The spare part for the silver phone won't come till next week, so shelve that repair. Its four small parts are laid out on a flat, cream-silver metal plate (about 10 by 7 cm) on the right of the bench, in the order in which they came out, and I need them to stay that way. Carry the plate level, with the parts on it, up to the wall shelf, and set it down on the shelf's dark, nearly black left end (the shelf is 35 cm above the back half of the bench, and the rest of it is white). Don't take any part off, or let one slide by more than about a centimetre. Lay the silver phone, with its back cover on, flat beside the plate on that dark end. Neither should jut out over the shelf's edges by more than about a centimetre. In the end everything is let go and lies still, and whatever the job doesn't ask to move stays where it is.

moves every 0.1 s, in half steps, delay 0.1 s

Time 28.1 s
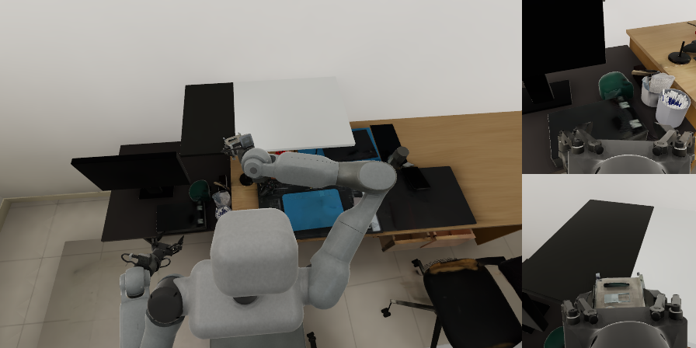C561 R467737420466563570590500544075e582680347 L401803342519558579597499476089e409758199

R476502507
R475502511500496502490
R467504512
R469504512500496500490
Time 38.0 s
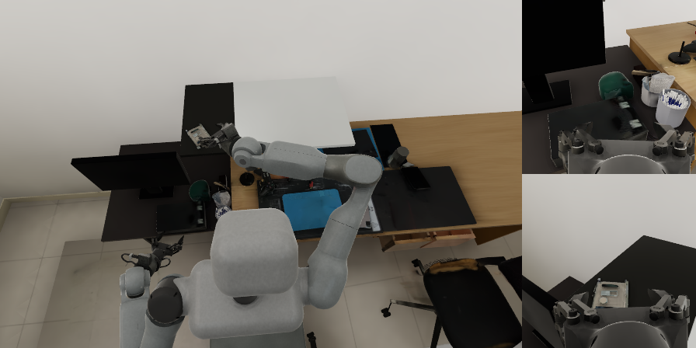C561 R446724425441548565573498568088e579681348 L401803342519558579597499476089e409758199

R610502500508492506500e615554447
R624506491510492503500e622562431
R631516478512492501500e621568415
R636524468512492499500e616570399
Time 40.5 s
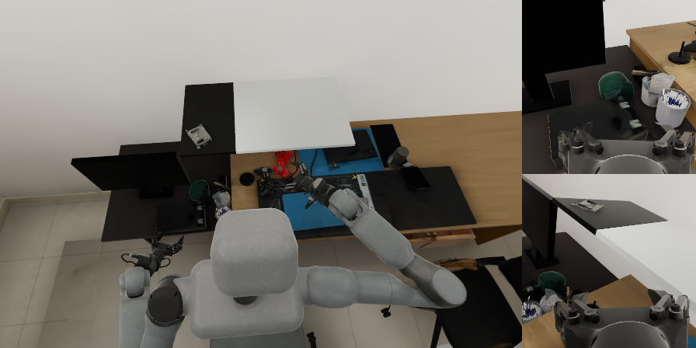C561 R519748391440546565559470575088e628719272 L401803342519558579597499476089e409758199

R665590575485546519500e495514442
R753650580477566523500e489520418
R679614542483546515500e491514444
R711650508479552513500e486518439
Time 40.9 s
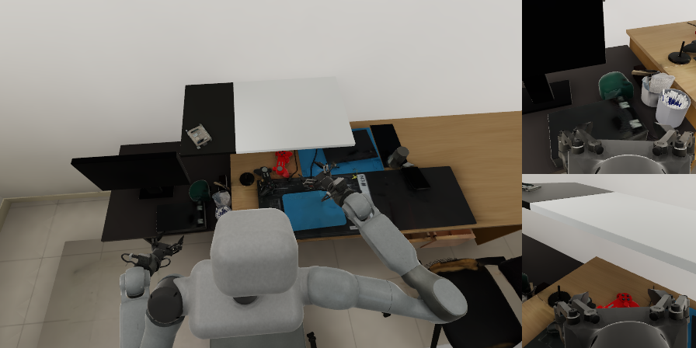C561 R554768404458548577583486554088e626722262 L401803342519558579597499476089e409758199

R773704472477568515500e479522421
R720670465478554509500e482516437
R696672419480550507500e478516439
R712688382480556505500e474518433
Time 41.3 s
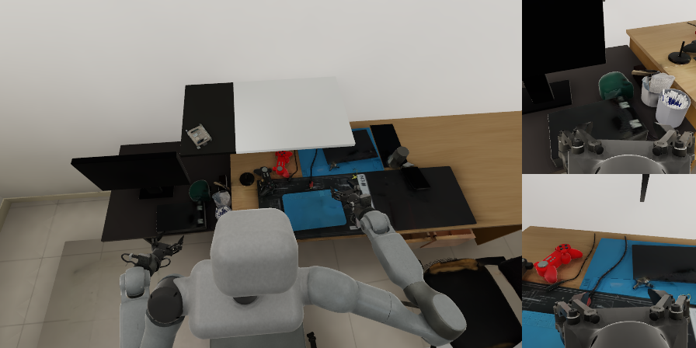C561 R594797399482553583597497523088e623725250 L401803342519558579597499476089e409758199

R662656393480542503500e479512449
R611612401486530503500e482510461
R580580425492522500500e486508473
R557562441490516501500e491506480
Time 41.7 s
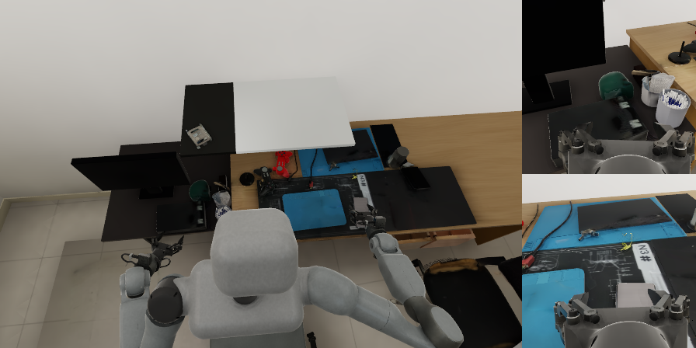C561 R623825378502562578600500497088e620726243 L401803342519558579597499476089e409758199

R515516485
R504500500
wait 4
R502504502
R502506504
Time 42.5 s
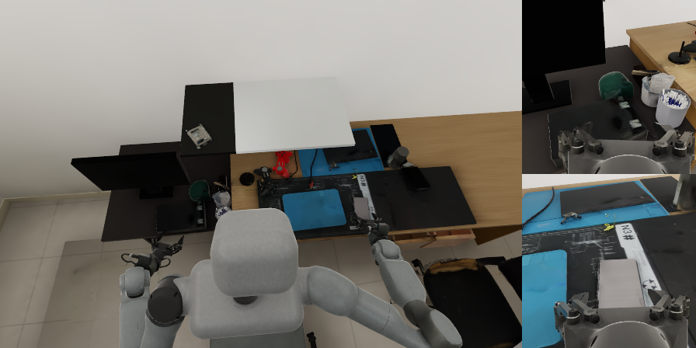C561 R624827376503563577600501495088e619727241 L401803342519558579597499476089e409758199

R500510506
R500510506
R500510506
R500508506
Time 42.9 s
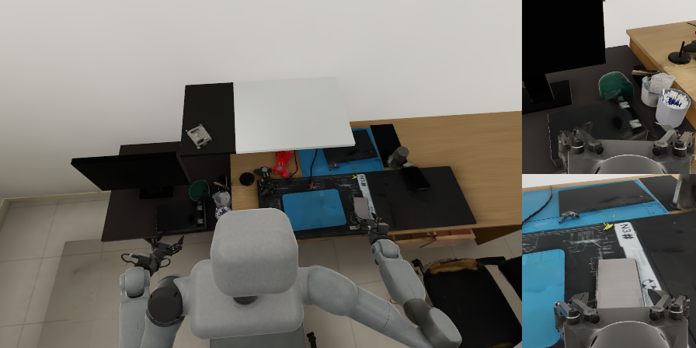C561 R625829377503563577600501495088e620728243 L401803342519558579597499476089e409758199

R500508506
R500510506
R500510504
R498510504
